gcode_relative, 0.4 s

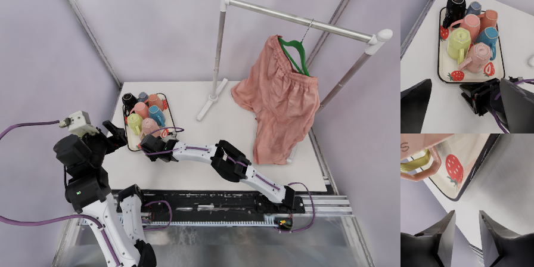R 246 313 45, 48 52 -71, -55 -46 -70, 31. L 191 353 314, 93 19 -33, 27 -94 21, 83. Camera -112 16 856, 49 3 -87, 1 -100 -3

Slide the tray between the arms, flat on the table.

T1 G91 G1 X5.8 Y5.6 Z-5.8 A0.0 B0.0 C0.0 S29.8
T2 G91 G1 X-0.1 Y-0.5 Z2.0 A0.2 B-0.2 C0.1 S82.8
